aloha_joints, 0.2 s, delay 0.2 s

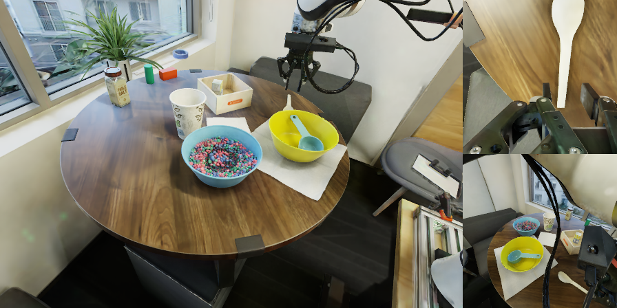R joints -19 24 -5 -90 3 111 44, 604 -259 52, -7 5 -100, 94 35 -5, 38. Camera 413 503 404, 34 -66 -67, -84 -53 9
[-0.331, 0.423, -0.095, -1.579, 0.047, 1.938, 0.760, 0.43]

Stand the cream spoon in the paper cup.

[-0.327, 0.447, -0.096, -1.640, 0.049, 2.041, 0.767, 0.30]
